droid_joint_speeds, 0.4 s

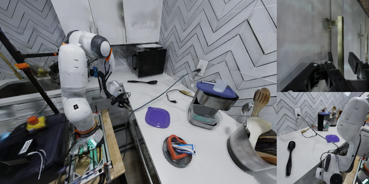R joints 15 17 28 -151 -87 133 46, 344 181 -153, 50 -41 -76, -80 11 -59, 34. Camera 157 -478 515, 35 74 -57, 90 -44 -2

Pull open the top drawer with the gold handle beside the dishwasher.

[0.01, -0.02, 0.01, -0.02, 0.02, 0.00, 0.01, 1.00]
